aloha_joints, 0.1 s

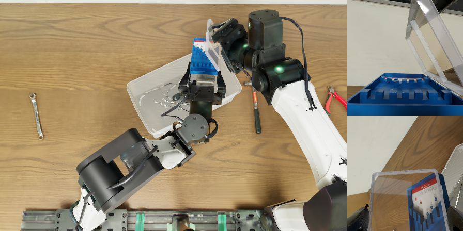R joints 16 90 77 -23 -13 66, 443 -89 267, 69 42 -59, -36 -51 -78, 69. L joints -54 115 50 78 -47 3, 384 -55 228, 98 -9 15, -11 -99 10, 70. Camera 30 25 903, 31 0 -95, 1 -100 0
[-0.940, 2.011, 0.877, 1.364, -0.824, 0.052, 0.75, 0.280, 1.577, 1.346, -0.396, -0.220, 1.154, 0.74]

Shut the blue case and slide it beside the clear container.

[-0.936, 2.011, 0.878, 1.362, -0.827, 0.053, 0.63, 0.336, 1.637, 1.488, -0.561, -0.106, 0.963, 0.63]
